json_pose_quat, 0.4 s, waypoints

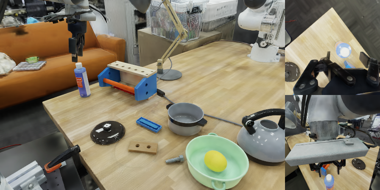R 339 510 190, -18 9 -98, 52 86 -2, 76. Camera 169 -337 451, 43 75 -49, 85 -52 -5
{"arm": {"position": [0.339, 0.510, 0.190], "rotation": [0.100, -0.268, -0.958, -0.020], "gripper": 0.076}}

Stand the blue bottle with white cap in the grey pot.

{"arm": {"position": [0.341, 0.515, 0.118], "rotation": [0.101, -0.268, -0.958, -0.027]}}
